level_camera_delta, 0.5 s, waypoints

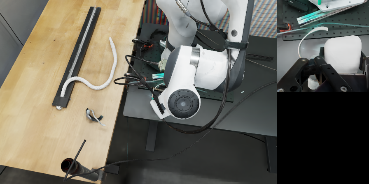R 151 702 363, 15 84 52, 96 0 -27, 57. Camera 887, 0 89 45, 100 0 0

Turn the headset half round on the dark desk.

R506484510502396504459
